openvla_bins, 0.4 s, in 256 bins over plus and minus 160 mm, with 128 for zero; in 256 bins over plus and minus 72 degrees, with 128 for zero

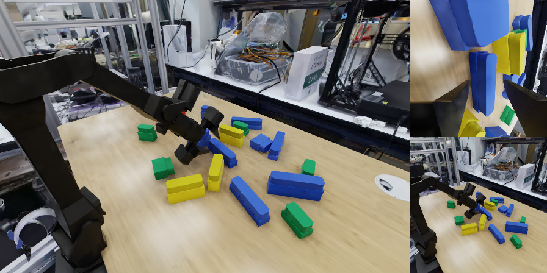R 23 24 620, 59 38 71, 60 -80 -8, 52. Camera 414, -4 -83 -55

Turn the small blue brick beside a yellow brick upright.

180 103 122 150 137 174 94
